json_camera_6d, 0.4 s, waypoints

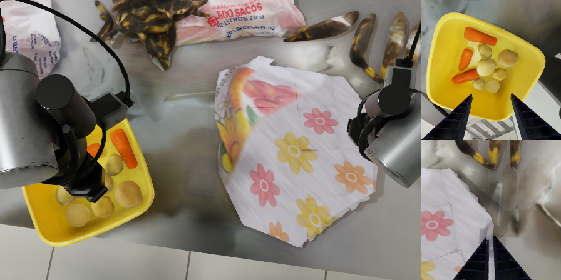R 303 -7 794, 19 -6 98, 97 16 -18, 9. L -200 54 695, 1 24 97, 72 67 -17, 63. Camera 838, 0 -24 -97
{"right": {"position": [0.303, -0.007, 0.794], "rotation": [0.145, -0.985, -0.089, 0.971, 0.159, -0.179], "gripper": 0.009}, "left": {"position": [-0.200, 0.054, 0.695], "rotation": [0.690, -0.703, 0.169, 0.723, 0.669, -0.172], "gripper": 0.063}}

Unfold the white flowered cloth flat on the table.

{"right": {"position": [0.306, -0.004, 0.805], "rotation": [0.150, -0.986, -0.069, 0.970, 0.160, -0.183], "gripper": 0.000}, "left": {"position": [-0.200, 0.054, 0.695], "rotation": [0.691, -0.703, 0.168, 0.723, 0.669, -0.172], "gripper": 0.062}}
